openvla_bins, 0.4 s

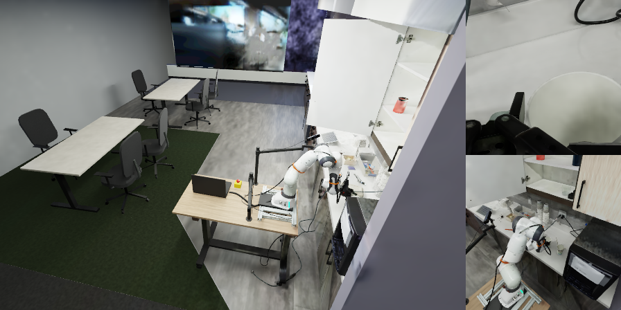R 1142 403 2165, 89 44 -7, -38 66 -64, 88. Camera 1646, 0 -84 -54

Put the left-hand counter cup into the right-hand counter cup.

128 128 128 128 128 128 255
